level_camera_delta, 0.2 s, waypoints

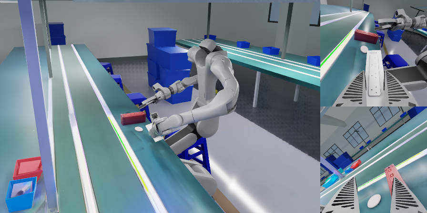R -131 692 1920, -81 27 -53, -29 60 74, 100. L -31 752 1598, -15 50 85, 92 -26 31, 52. Camera 832, 0 34 94, 100 0 0

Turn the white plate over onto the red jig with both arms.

R497500489485501498495 L484492520512489488459
